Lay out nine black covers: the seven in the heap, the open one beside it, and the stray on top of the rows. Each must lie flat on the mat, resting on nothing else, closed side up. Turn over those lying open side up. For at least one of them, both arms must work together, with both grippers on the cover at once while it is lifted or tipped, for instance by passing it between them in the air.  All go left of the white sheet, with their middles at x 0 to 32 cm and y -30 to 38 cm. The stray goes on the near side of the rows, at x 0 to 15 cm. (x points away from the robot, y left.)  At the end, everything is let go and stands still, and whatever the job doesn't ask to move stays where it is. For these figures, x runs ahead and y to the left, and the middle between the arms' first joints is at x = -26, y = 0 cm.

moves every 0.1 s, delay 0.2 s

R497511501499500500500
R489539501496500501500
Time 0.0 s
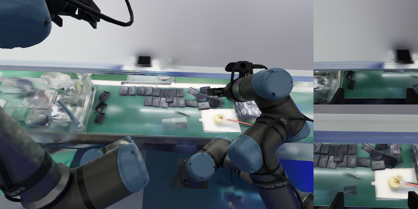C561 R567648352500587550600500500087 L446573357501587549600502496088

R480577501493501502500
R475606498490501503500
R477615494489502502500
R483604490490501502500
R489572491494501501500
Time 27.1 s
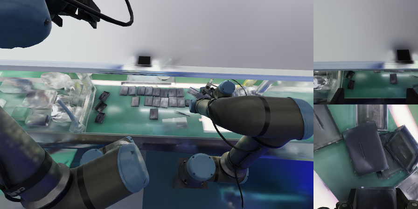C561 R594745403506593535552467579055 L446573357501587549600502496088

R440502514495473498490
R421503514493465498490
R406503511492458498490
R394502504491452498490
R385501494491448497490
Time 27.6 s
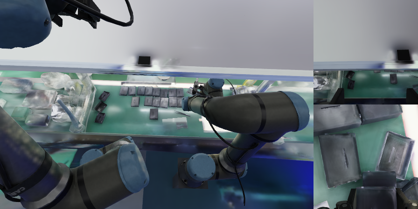C561 R567746409494596528513473595055 L446573357501587549600502496088

R382500483491446497490
R381499472491444498490
R386497461491445499490
R393495453492446499490
R404494447493450500490
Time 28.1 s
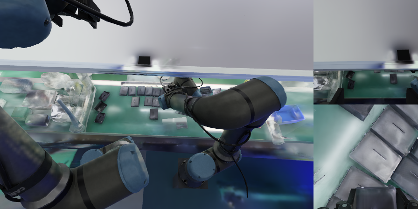C561 R515745402484599504435487575055 L446573357501587549600502496088

R417494445493454500490
R431494446493460500490
R446494452494466500490
R461496463496475500490
R477498476497484501490
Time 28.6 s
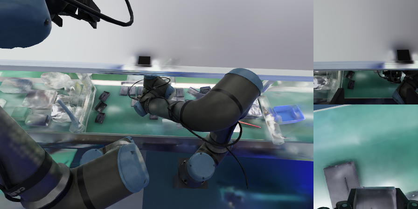C561 R479742379489598483402492517055 L446573357501587549600502496088

R489500489499493500490
R497500497
hold
hold
hold
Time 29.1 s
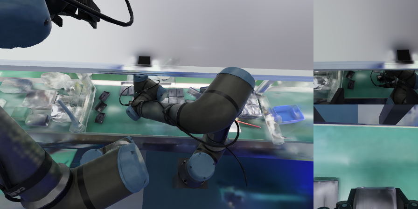C561 R473741374491597479400491503055 L446573357501587549600502496088

R500506500
R500511499
R500516499
R500517498
R500518498
R500517498
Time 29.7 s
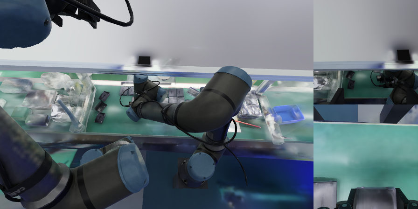C561 R472746374491597480400491503055 L446573357501587549600502496088

R500512499
R500510499
R500510499
R501509499
R500508499
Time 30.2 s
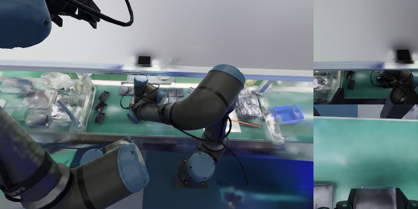C561 R472751373491597480400491503055 L446573357501587549600502496088

R500508499
R500507499
R501503499
R501500499500500500514
R501500499500500500513
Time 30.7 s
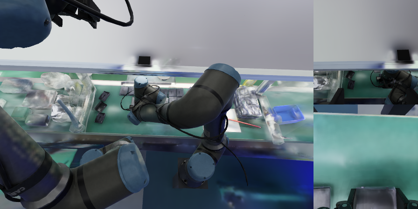C561 R472754373491597480400491503055 L446573357501587549600502496088

R500500499500500500513
hold
R500495500
R501491501
R501487501
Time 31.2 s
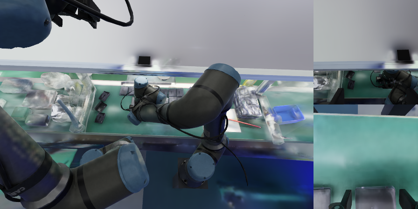C561 R472754373491597479400491503068 L446573357501587549600502496088

R500486502
R500485502500500500506
R500485503500500500506
R500490502500500500505
R500495501
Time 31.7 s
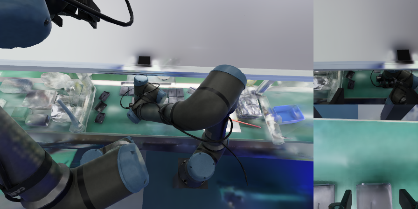C561 R473748373491597479400492503074 L446573357501587549600502496088

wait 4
R502500502500502500500
R507501507501505500500
R514501514502511499500
R523502521504517498500
R531502528505523498500
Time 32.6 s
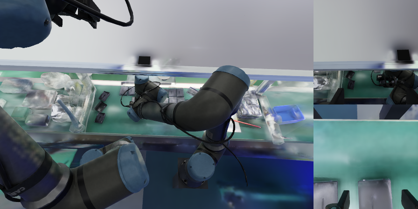C561 R475747376490598481401492508074 L446573357501587549600502496088

R539502533506528498500
R546502536506532498500
R553501537507536497500
R560501538508539498500
R566500537508542498500
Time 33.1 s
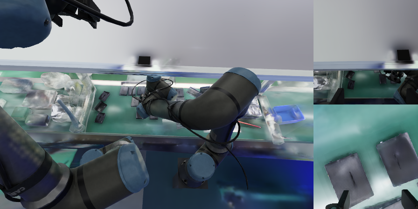C561 R493747390489599494413493550074 L446573357501587549600502496088

R572499535509543499500
R576497531509545500500
R579496527510546500500
R580496522510546501500
R580495517510545501500
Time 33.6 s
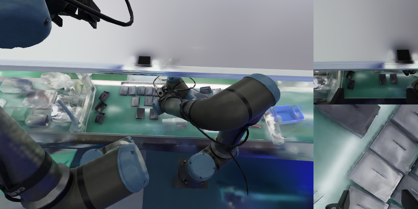C561 R526747404494599515464484592074 L446573357501587549600502496088

R580494512510543502500
R577493506510542502500
R573493501510539502500
R567493498510536502500
R560493496510532502500
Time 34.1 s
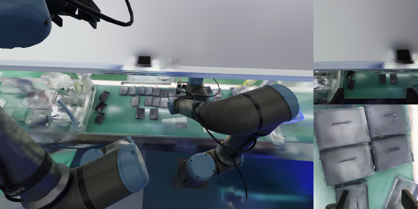C561 R561744408508595530529469591074 L446573357501587549600502496088

R551494494509527502500
R541495493507522502500
R530496494505516502500
R518497496503510501500
R508499498502504500500
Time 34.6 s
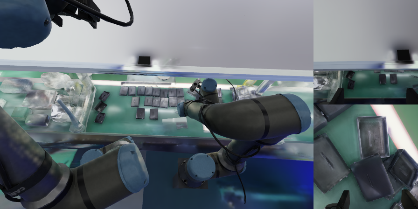C561 R583742406519591537563460567074 L446573357501587549600502496088

R502500499
hold
hold
hold
hold
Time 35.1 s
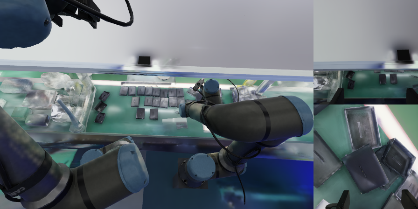C561 R585741405520590538565459564074 L446573357501587549600502496088

R500501501500498501500
R499502501500495502500
R498504502500489504500
R497505503501486504500
R498507504502482505500
R498508504502481506500
R498508504502480506500
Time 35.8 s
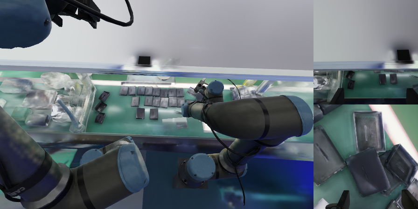C561 R584742406511591541557461572074 L446573357501587549600502496088

R497507505502481506500
R497507505502481506495
R497508505501481506495
R497508504501485505495
R497508504501488503500
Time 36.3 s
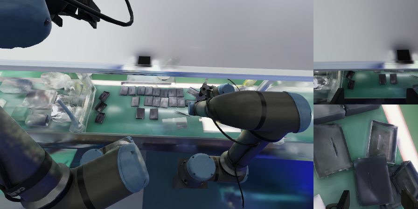C561 R583746408487589543534463586069 L446573357501587549600502496088

R498509504501494502500
R498509505500497501500
R499506503
R499505503
R499505503
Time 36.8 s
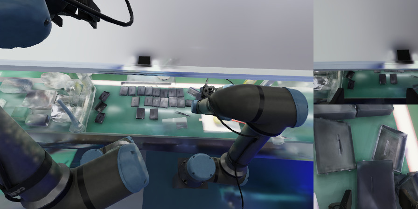C561 R582750409480588542526463589069 L446573357501587549600502496088

R499505503
R499502502
R499500501500500500478
R499500501500500500478
R500500501500500500479
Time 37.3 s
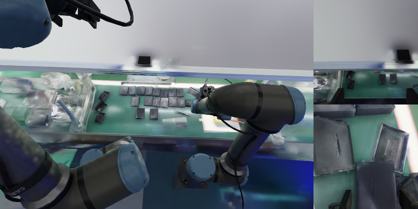C561 R582751410480588542526463589067 L446573357501587549600502496088

R500500500500500500493
R501496499500500500493
R502492497500500500493
R503487495
R502486495
R503487493
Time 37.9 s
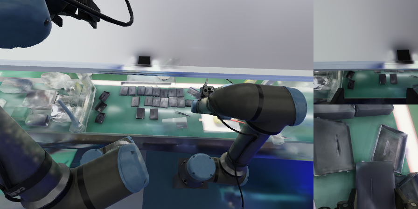C561 R582749410480588542526463589054 L446573357501587549600502496088

R503487492
R503491494
R501495497
hold
hold
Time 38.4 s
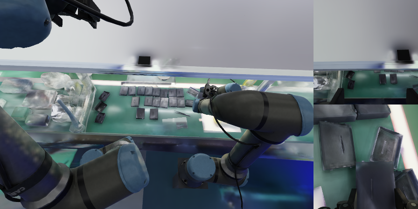C561 R583745407480588542526463589054 L446573357501587549600502496088

hold
R495500500
R482500501500499501490
R462500502499498501490
R442499502497497502490
R425500498496496502490
R412500492496495503490
R403501484496494502490
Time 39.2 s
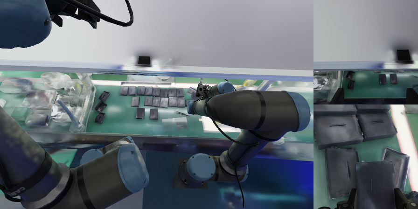C561 R568745408477589540524466591054 L446573357501587549600502496088

R398500476496494502490
R396500466495493502490
R397500456495493503490
R403500448495493502490
R411501442496494502490
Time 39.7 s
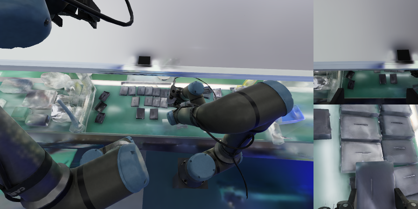C561 R519745397469590530516474595054 L446573357501587549600502496088

R421501439496494501490
R431501437497494501490
R442500440497495501490
R454500445497496501490
R465500454498497501490
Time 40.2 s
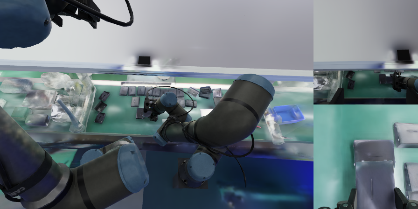C561 R484745370465591521507480598054 L446573357501587549600502496088

R476501464499497501490
R486501478
R494500491
R498499498
hold
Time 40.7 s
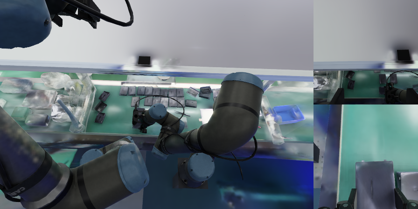C561 R473746356463591518504482598054 L446573357501587549600502496088

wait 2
R500504500
R499508500
R499512501
R499513501
R500509500
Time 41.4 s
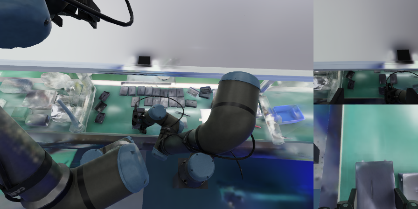C561 R472748356463591518504482598054 L446573357501587549600502496088

R500508500
R500507500
R500509501
R500508500
R500505500
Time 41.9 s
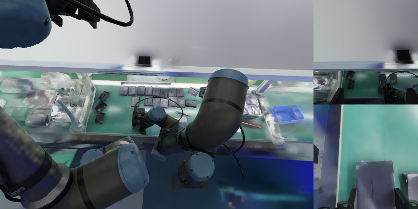C561 R472751356463591518504482598054 L446573357501587549600502496088

R500502500
R500500500499500500514
R500500500499500500514
R500500500500500500514
R500500500500500500505
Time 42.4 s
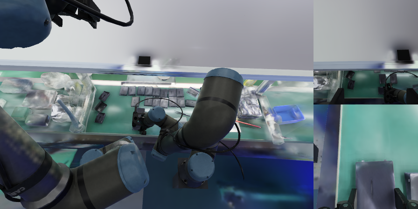C561 R472752356463591517504483598063 L446573357501587549600502496088

R501496500
R502491499
R502487499
R502486499
R502486499500500500506
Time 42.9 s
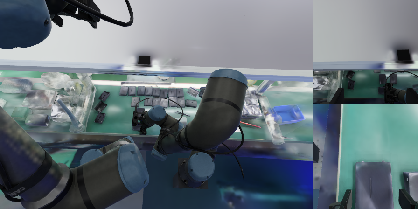C561 R473751356463591517504483598068 L446573357501587549600502496088

R502485499500500500506
R501490499500500500506
R500495499
hold
hold
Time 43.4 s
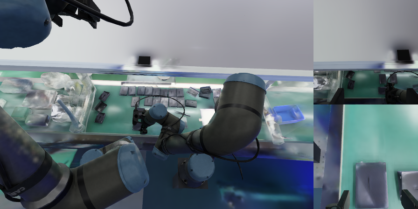C561 R474745356463591517504483598074 L446573357501587549600502496088

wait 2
R501501503500501500500
R505501512499507500500
R511501525498516500500
R518501539496525499500
R526502550495532499500
R535502559494538500500
R545503564494543501500
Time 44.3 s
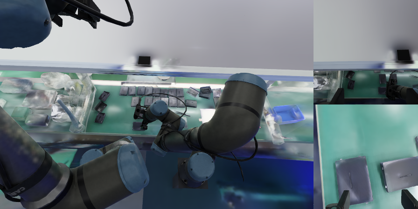C561 R479745368469592523529487595074 L446573357501587549600502496088

R555503567494547501500
R564503568494550501500
R573503566494552501500
R580503562495553502500
R586504555496552502500
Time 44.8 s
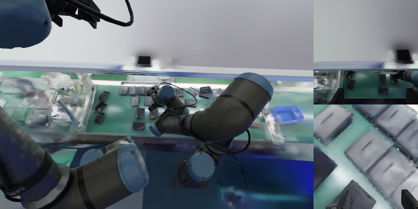C561 R505746397488594530586495551074 L446573357501587549600502496088

R588504548497550502500
R587504539497547502500
R582503531498543502500
R574502522499537501500
R563502516499531501500
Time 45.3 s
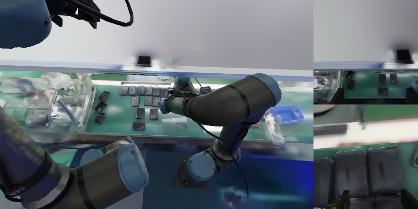C561 R544747417507596527597499476074 L446573357501587549600502496088

R548502510500523501500
R530502506500514501500
R513502502500506500500
R503501501
hold
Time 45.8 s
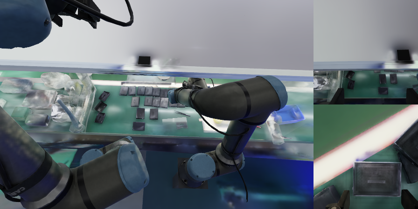C561 R563748421514596524585500447074 L446573357501587549600502496088

hold
hold
R503503503500500500506
R505505506500501500506
R507507508500501500511
R506508508500501500505
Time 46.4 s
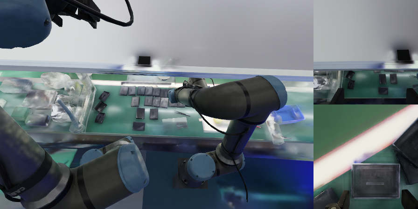C561 R564749422515596523584500446080 L446573357501587549600502496088

R505510507500500500508
R504511507
R503510505
R503509504
R502508502
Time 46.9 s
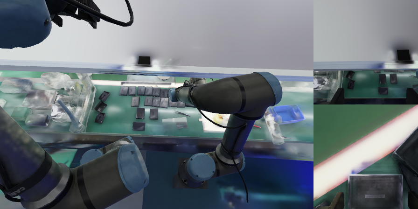C561 R567753425515596523584500445088 L446573357501587549600502496088

R501508502
R500505501
R500502500
R500500500500501500482
R500500500500501500482
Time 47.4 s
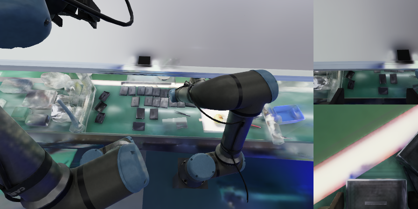C561 R567756425515596523584500445088 L446573357501587549600502496088

R500500500500501500483
R500500500500500500492
R500496500500500500492
R499492499500500500492
R499489499
R498488499
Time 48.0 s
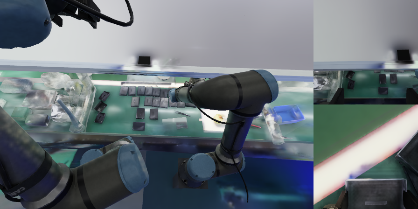C561 R567755425516596523583500445077 L446573357501587549600502496088

R499487499
R499485499
R499484499
R499485499
R499485499
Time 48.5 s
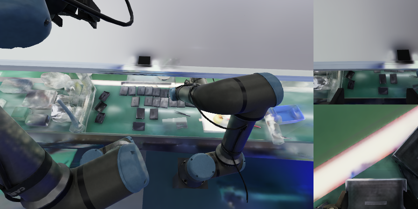C561 R567749424515596523583500445077 L446573357501587549600502496088

R499485499
R499485499
R499486499
R499491499
R499495500
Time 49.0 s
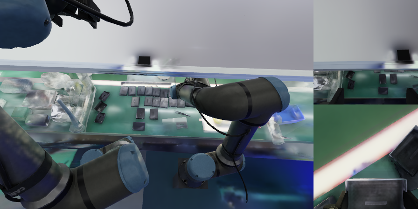C561 R566744424515596523583500445077 L446573357501587549600502496088

hold
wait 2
R502500497499501501490
R507504487496504504490
R514509471491509508490
R520512453487516512490
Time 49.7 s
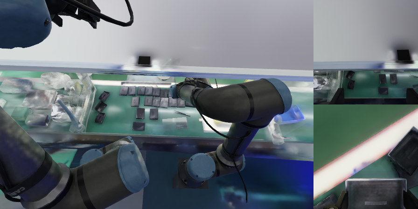C561 R567743422514597521583500444077 L446573357501587549600502496088

R522513437482521515490
R521511424479527519490
R515506414476531523490
R508498408475537525490
R498487408473541527490
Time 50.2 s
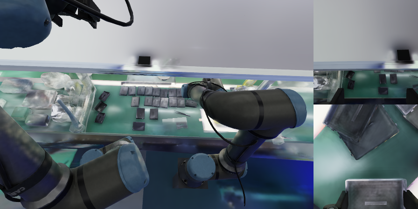C561 R575748394491599493559499419077 L446573357501587549600502496088

R490477413472545529490
R483466422471547530490
R479457435471549531490
R478450451472549531490
R481448467473549531490
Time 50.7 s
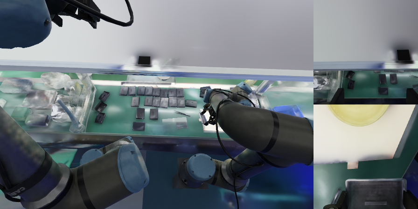C561 R571739359442579478505477403077 L446573357501587549600502496088

R487448480475546530490
R495451490477543529490
R502455497480540526490
R507463502483535523490
R510471503486528519490
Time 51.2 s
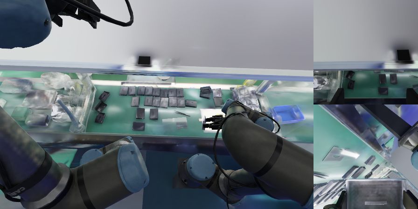C561 R564716347408537512465434434077 L446573357501587549600502496088

R510480503490521515490
R507487502494513510490
R503495501498506505490
hold
hold
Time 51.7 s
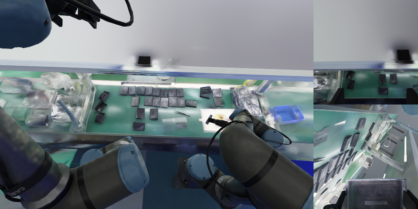C561 R568705348411518541465415460077 L446573357501587549600502496088

hold
hold
L502502501
L507508504500500497500
L515518508500500494500
L524528511499500490500
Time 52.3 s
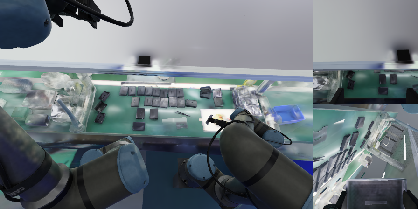C561 R568705348411518541465415460077 L446574357501587549600501496088

L534539512498500488500
L542548510497500486500
L550558506495500485500
L554565500494500484500
L558573494492500484500
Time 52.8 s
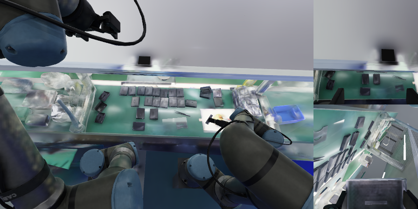C561 R568705348411518541465415460077 L462592362517587546598482496088

L559576486491499485500
L558578479490499486500
L553574473490499488500
L545569470490500490500
L537558471491500492500
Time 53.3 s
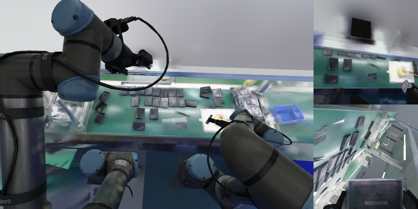C561 R568705348411518541465415460077 L487626355537587533592460502088

L527546476493500494500
L517528484495500497500
L507512492
L502503498
hold
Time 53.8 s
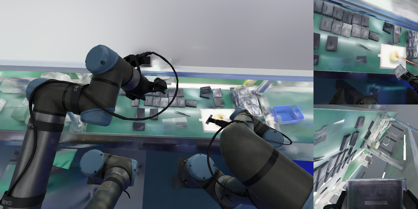C561 R568705348411518541465415460077 L498644345544587524588454506088

hold
hold
L506508500498500498500
L523529500492501493500
L545557496482501487500
L562581486473501483500
